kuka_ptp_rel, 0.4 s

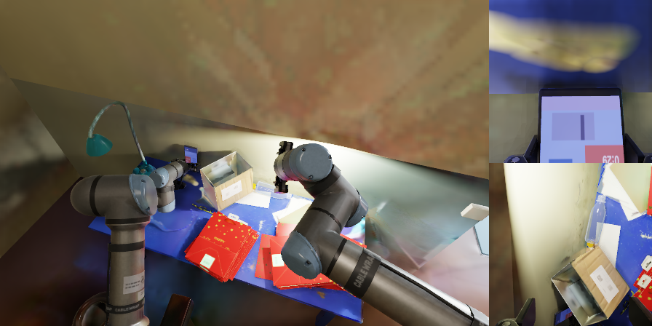R joints -27 -99 -83 -58 63 141, 532 -6 428, 61 19 -77, -79 0 -62, 87. L joints -79 -143 -93 22 73 -169, 850 422 49, 83 -14 -54, 17 99 0, 75. Camera -20 13 1039, 67 11 -73, 16 -99 0

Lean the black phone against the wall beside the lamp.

R: GRIP(87.6)
L: GRIP(33.7)
